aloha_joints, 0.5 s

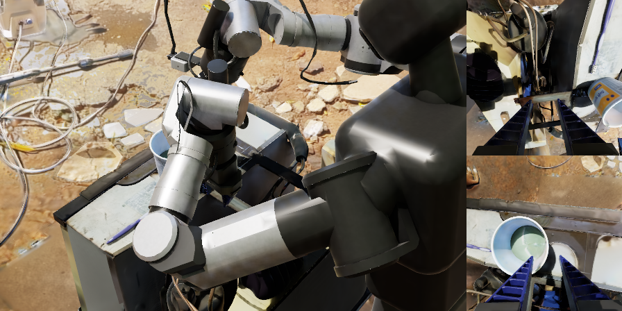R joints -85 -25 48 -64 -60 82 -49, 539 2 118, 37 19 -91, 21 -97 -12, 44. L joints -52 47 -27 -118 69 109 -64, 348 132 106, 9 -9 -99, 100 1 9, 45. Camera -329 793 1063, 51 -54 -67, -72 -69 0
[-0.905, 0.813, -0.476, -2.058, 1.210, 1.899, -1.125, 0.43, -1.478, -0.431, 0.835, -1.119, -1.048, 1.423, -0.850, 0.43]

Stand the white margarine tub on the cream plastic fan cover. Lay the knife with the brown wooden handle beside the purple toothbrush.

[-1.009, 0.609, -0.733, -2.210, 1.200, 1.839, -1.525, 0.66, -1.478, -0.431, 0.835, -1.119, -1.048, 1.423, -0.850, 0.43]
